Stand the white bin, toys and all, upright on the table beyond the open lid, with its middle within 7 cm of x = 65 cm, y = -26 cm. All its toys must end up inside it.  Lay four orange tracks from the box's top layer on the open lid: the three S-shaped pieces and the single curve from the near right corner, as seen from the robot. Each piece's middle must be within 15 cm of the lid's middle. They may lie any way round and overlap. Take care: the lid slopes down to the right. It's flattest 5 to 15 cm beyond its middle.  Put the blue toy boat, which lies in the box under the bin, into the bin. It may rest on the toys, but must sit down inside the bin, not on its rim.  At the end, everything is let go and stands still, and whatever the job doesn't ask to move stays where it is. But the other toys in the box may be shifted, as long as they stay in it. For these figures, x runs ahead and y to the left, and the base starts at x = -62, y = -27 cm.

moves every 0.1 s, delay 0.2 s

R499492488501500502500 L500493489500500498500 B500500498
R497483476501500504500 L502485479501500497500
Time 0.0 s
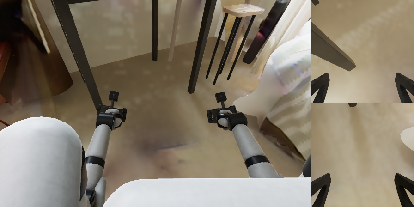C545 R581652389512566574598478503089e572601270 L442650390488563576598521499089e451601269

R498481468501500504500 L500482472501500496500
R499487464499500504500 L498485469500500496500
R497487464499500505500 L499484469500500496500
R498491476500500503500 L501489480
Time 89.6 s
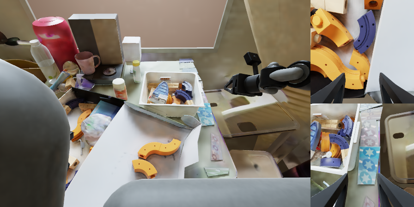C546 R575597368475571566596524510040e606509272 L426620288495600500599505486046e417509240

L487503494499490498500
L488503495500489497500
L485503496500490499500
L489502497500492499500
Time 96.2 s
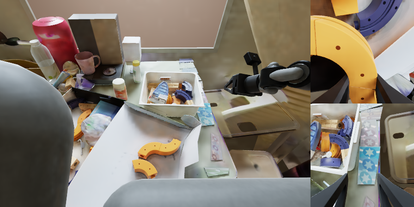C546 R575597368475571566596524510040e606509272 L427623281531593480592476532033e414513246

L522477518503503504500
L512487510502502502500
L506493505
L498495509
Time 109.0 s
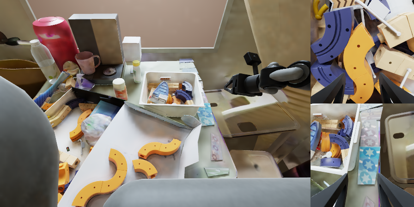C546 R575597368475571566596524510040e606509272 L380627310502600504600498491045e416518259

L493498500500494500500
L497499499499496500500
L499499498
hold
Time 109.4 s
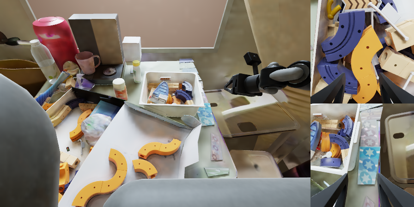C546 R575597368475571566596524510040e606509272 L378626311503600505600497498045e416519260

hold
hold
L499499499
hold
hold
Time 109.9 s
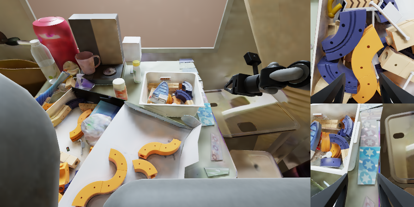C546 R575597368475571566596524510040e606509272 L377626310502600504600498499045e416519260

hold
L500508500
L500515500
L500519500
L500511500
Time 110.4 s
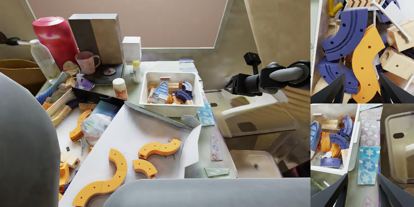C546 R575597368475571566596524510040e606509272 L377629310502600504600498499045e416520261

L500507502
L499507502
L500508502
L501509500
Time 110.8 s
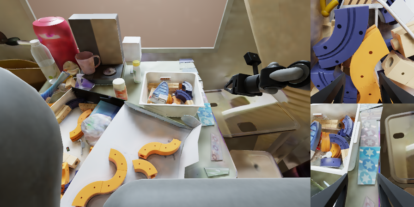C546 R575597368475571566596524510040e606509272 L377633310502600504600498499045e415523263

L500507501
L499505501
L499504501
L499504501
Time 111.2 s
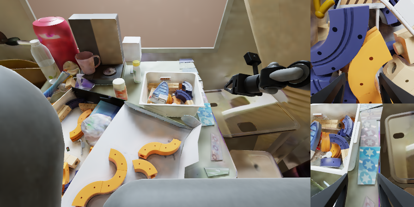C546 R575597368475571566596524510040e606509272 L378636310502600503600498499045e415525264

L500503501501501500495
L500501502501501500495
L500500501500500500495
L500500500500500500495
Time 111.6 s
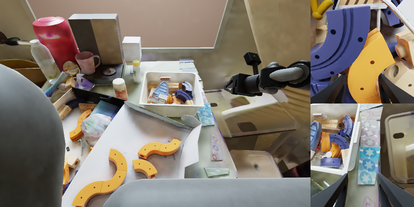C546 R575597368475571566596524510040e606509272 L378637311502600504600498499040e415526265

L500500500500500500495
L499499500500500500495
L499499500500500500495
L500499500500500500495
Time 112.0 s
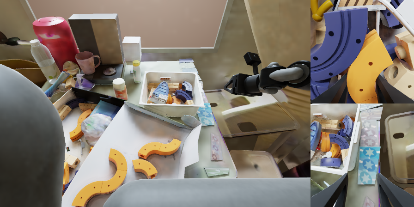C546 R575597368475571566596524510040e606509272 L378638311502600504600498499036e415526265

L500499500500500500495
L500499500500500500507
hold
hold
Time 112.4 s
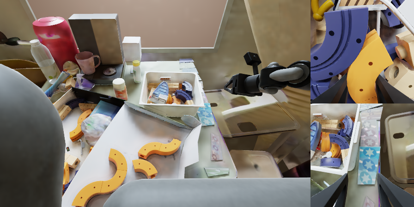C546 R575597368475571566596524510040e606509272 L377638311502600504600498499035e415526265

hold
L500488500
L500477500
L502463503
L504455505
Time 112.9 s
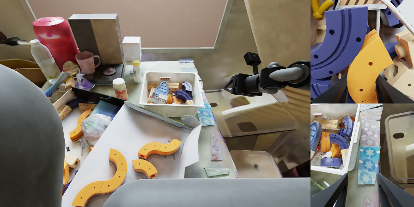C546 R575597368475571566596524510040e606509272 L378634312502600504600498499035e416523264

L506459506
L507466506
L506481502
L503493499
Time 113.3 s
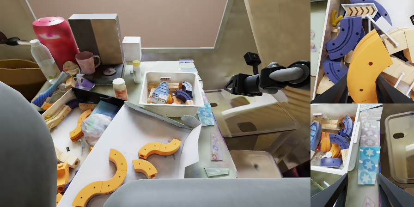C546 R575597368475571566596524510040e606509272 L379620315502600505600498500035e416517260

L501500496
L501501495
L501501495
L501501495
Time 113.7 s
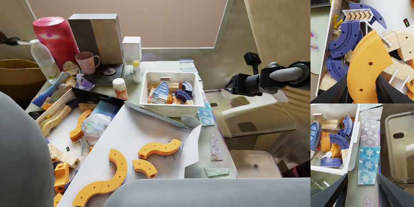C546 R575597368475571566596524510040e606509272 L380616316501600506600499499035e416515258

L501500497
hold
hold
hold
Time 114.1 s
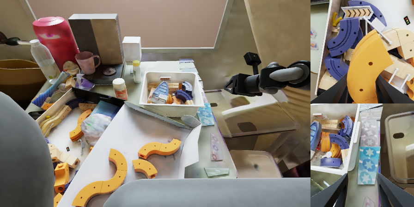C546 R575597368475571566596524510040e606509272 L380617315502600505600498499035e417515258

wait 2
L514500502500504501500
L528499505500508502500
L535498508500509503500
L534495511501509504500
L534496510501509504500
L523497507501505502500
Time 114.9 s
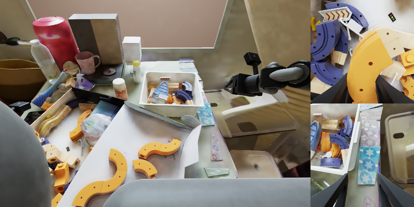C546 R575597368475571566596524510040e606509272 L392617316499600504599502487035e417513257

L524497507501505502500
L528498507500507503500
L538498509500510503500
L525497509501507502500
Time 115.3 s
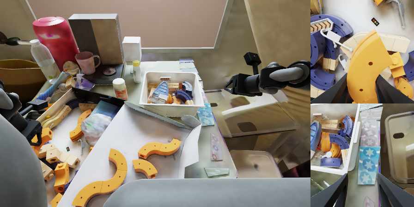C546 R575597368475571566596524510040e606509272 L404617318496600503597505477035e417512257

L525497508501506502500
L529498507501507503500
L538498507500509503500
L528498508500507502500
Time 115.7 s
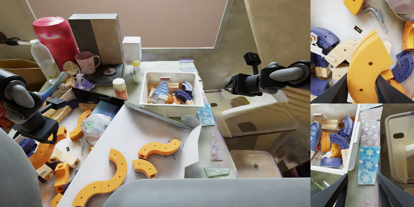C546 R575597368475571566596524510040e606509272 L415617320493600504594508467035e418512259

L524498508501506502500
L529499507501507503500
L538499508500509503500
L528499507500507502500
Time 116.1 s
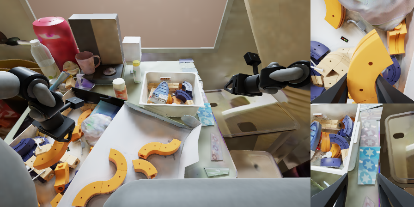C546 R575597368475571566596524510040e606509272 L425617322490599505590511459035e419513262

L525498507500507502500e502506512
L529498508501507503500
L539500510501509502500
L529500508501507501500
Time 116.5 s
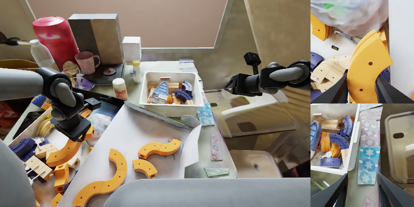C546 R575597368475571566596524510040e606509272 L437617324486599505584514448035e421515268

L526499509501506502500
L530498509501507503500
L540499511500509503500e530486531
L526498510501506502500
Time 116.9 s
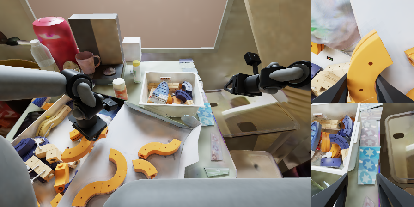C546 R575597368475571566596524510040e606509272 L450618326485599506578516439035e424517275

L525494516503507503500
L531495516503508503500
L539497513502510503500
L528496511502507502500
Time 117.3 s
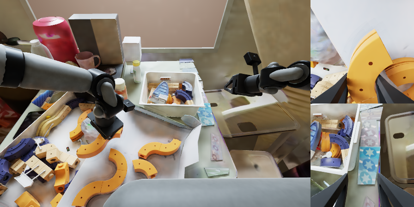C546 R575597368475571566596524510040e606509272 L462619328482598507570517431035e435513284

L526496512502506502500e531489515
L529499511501507503500e537490517
L539499512501510503500
L530498509501507501500
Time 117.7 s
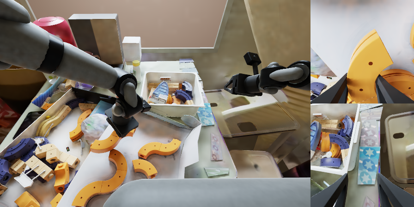C546 R575597368475571566596524510040e606509272 L472620330479597508562520424035e447509292

L526503509501506502500e529498511
L523508511502507503500e534500512
L528508510501509502500
L524507507500507501500
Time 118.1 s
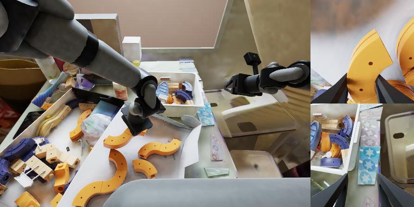C546 R575597368475571566596524510040e606509272 L484621333477597512552523418035e458510297

L512503506501503501500
L504506504e515499502
L500508505501501500500e514499502
L500508505
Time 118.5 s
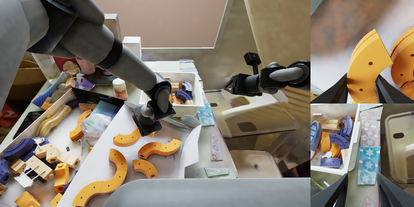C546 R575597368475571566596524510040e606509272 L489625334477596513547523415035e466511300

L503506505501501500500
L500505505
L500505503
L500505504501501500500
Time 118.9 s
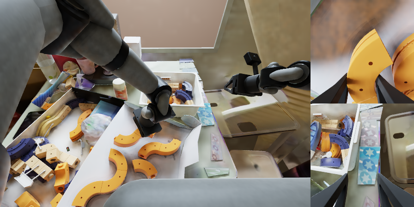C546 R575597368475571566596524510040e606509272 L489627335476596513545523414035e468512301

L500506505
L500505504
L501503504
L501501503501501500516
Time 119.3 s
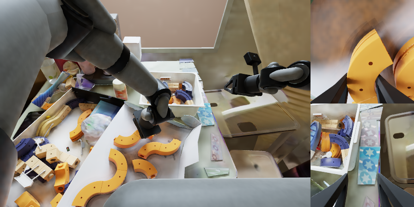C546 R575597368475571566596524510040e606509272 L488630335476596514544523414035e469514301

L501500503501501500516
L501499502501500499510
L502499502
L501499503
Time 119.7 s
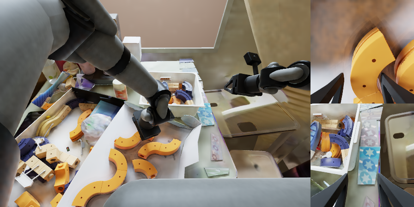C546 R575597368475571566596524510040e606509272 L488630336476596514544524413050e469514302

hold
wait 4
L502490499
L505481497
L504468497
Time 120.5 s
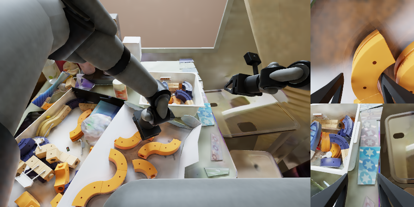C546 R575597368475571566596524510040e606509272 L489630336476596515544524413050e469513301

L502462497
L496457504
L488458507
L486465507
